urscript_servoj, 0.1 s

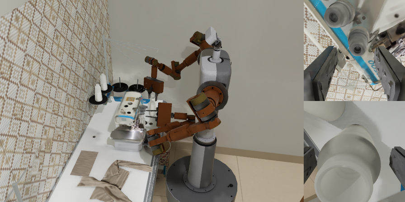R joints 125 -74 -100 -109 50 122 -10, 354 -272 97, 3 17 -98, 85 -53 -7, 56. L joints 37 103 22 -98 32 133 15, 342 54 194, 100 0 0, 0 55 -83, 28. Camera 111 1553 1330, 11 -82 -56, -99 -14 0
servoj([2.1778, -1.2874, -1.7442, -1.8995, 0.8744, 2.1330, -0.1659]) # right
rq_move(85) # right
servoj([0.6384, 1.8007, 0.3786, -1.7155, 0.5653, 2.3131, 0.2534]) # left
rq_move(170) # left

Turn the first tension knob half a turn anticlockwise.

servoj([2.1927, -1.2905, -1.7332, -1.9080, 0.8852, 2.1614, -0.1548]) # right
rq_move(84) # right
rq_move(169) # left
